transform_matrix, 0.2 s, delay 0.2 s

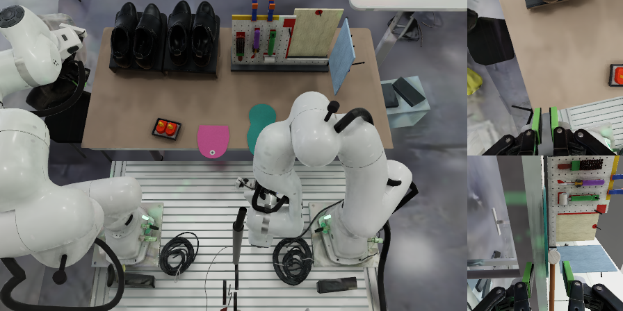R 232 -134 3, 99 -16 0, 0 0 100, 36. L 382 505 262, 18 -2 -98, -17 -98 -1, 10. Camera -262 12 1175, 39 0 -92, 0 -100 0
right matrix: 0.163 -0.005 0.987 0.232 0.987 0.000 -0.163 -0.134 0.001 1.000 0.005 0.003; gripper: 0.036
left matrix: 0.969 -0.174 0.176 0.382 -0.172 -0.985 -0.025 0.505 0.177 -0.006 -0.984 0.262; gripper: 0.010

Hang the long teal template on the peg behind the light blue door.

right matrix: 0.163 -0.004 0.987 0.232 0.987 0.000 -0.163 -0.134 0.000 1.000 0.004 0.003; gripper: 0.000
left matrix: 0.969 -0.174 0.175 0.382 -0.172 -0.985 -0.025 0.505 0.177 -0.006 -0.984 0.262
